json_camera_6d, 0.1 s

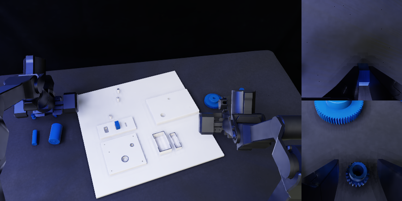R 235 63 878, 1 -8 100, 100 1 -1, 35. L -316 34 906, -4 27 96, 99 -9 6, 7. Camera 734, -1 -65 -76
{"right": {"position": [0.235, 0.063, 0.878], "rotation": [0.006, -0.997, -0.081, 1.000, 0.007, -0.013], "gripper": 0.035}, "left": {"position": [-0.316, 0.034, 0.906], "rotation": [-0.102, -0.959, 0.263, 0.994, -0.089, 0.062], "gripper": 0.007}}

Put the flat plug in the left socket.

{"right": {"position": [0.235, 0.063, 0.878], "rotation": [0.005, -0.997, -0.081, 1.000, 0.006, -0.013], "gripper": 0.037}, "left": {"position": [-0.316, 0.022, 0.891], "rotation": [-0.102, -0.960, 0.261, 0.994, -0.089, 0.062], "gripper": 0.000}}
